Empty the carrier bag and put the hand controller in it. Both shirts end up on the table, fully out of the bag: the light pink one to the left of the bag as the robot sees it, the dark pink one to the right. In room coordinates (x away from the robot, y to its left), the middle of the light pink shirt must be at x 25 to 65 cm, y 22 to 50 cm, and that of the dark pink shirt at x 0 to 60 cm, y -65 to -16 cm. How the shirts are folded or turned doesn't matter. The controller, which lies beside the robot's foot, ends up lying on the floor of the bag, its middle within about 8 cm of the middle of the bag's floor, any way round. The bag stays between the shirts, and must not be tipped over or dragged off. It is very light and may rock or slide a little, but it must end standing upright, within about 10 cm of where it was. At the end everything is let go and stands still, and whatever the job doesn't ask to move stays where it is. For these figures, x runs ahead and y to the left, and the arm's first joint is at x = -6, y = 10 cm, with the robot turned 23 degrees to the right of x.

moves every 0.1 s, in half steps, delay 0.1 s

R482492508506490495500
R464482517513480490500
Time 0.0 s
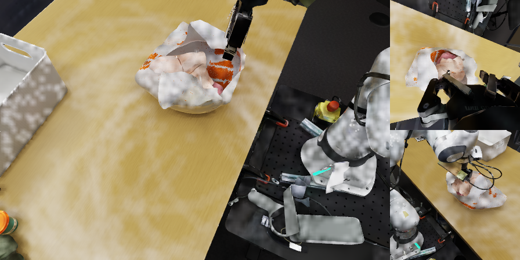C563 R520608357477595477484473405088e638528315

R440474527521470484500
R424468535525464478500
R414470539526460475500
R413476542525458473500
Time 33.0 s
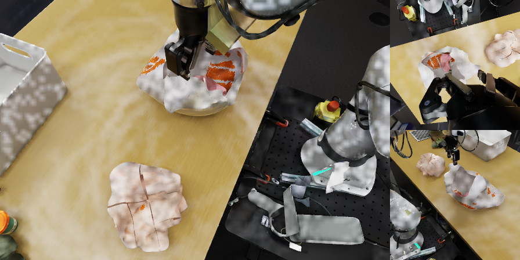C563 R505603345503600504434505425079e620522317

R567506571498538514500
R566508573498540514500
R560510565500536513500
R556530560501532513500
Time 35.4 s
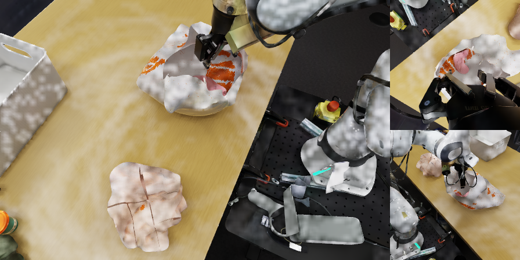C563 R518624364495600504414497450079e626524313

R504502500
hold
R501496497
R501496497
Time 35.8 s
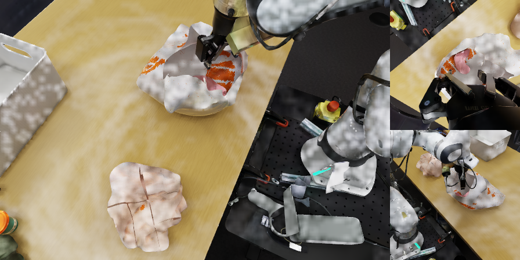C563 R518625365495600504413498450079e626524313

R502496499
R502496499
R502496499
R502496499
R502496499
R502496499
R502496499
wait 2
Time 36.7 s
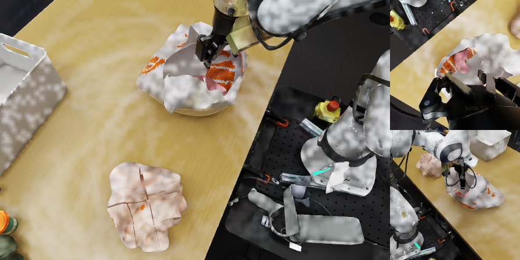C563 R518625365494600504413497450079e626524313

hold
R504502498
R504502498
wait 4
R502524499497502499500
R501548497497506499500
R499576498497510499500
R495596498496512502500
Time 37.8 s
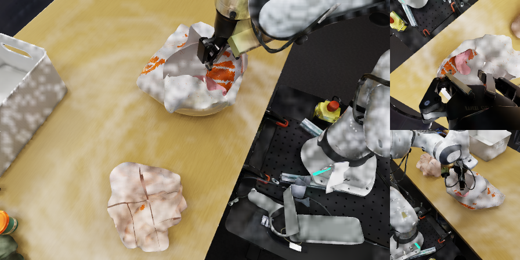C563 R520628364495600504412497452079e626524313

R491582500498510501500
R486588502497506499500
R482590504497504499500
R480572505
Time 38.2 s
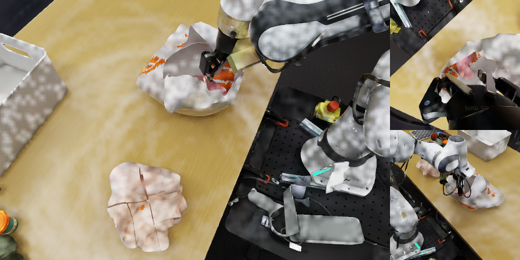C563 R521639364494600505411496455079e622523314

R480576505
R480572505
R480564505
R482562504
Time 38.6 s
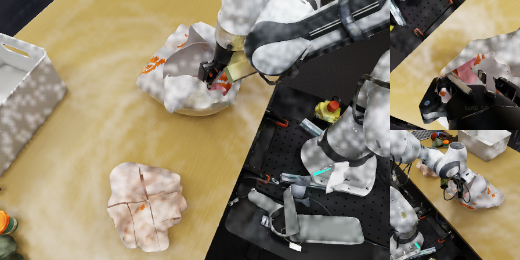C563 R520648364494600504411496455079e616521317

R482556504
R482552504
R484542503
R484538503
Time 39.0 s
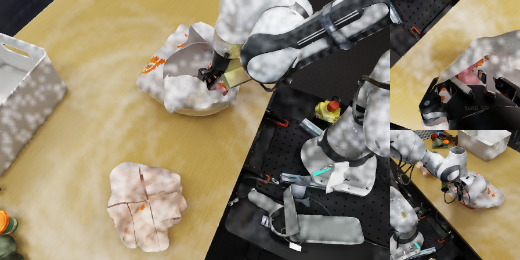C563 R520653364494600504411497455079e611521319

R486536502
R486536502
R486538504
R486540504
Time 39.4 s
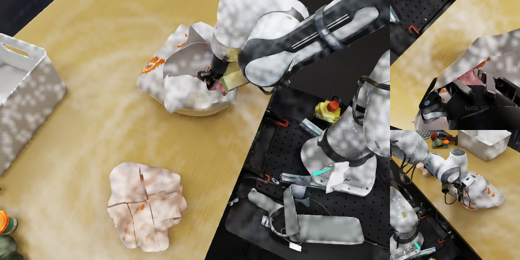C563 R519655364494600504411496455079e609521321

R488536503
R487532501497502499460
R487526501497502499460
R489522500497502499460
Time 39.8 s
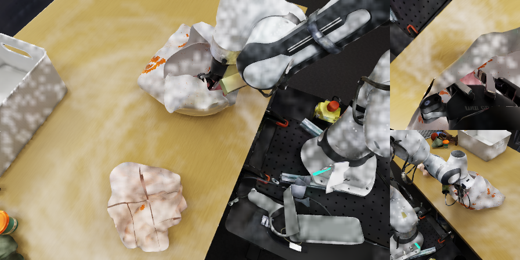C563 R519657364494600504411497455063e607521321

R487520501497502499460
R487520501497502499460
R489518500497502499460
R489514500497502499460
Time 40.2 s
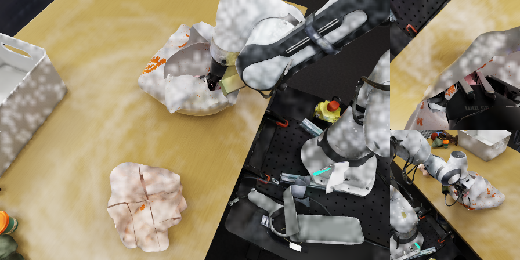C563 R519659364494600504411496455041e605520322

R492510501497502499460
R494506501
R497504499
R499504498
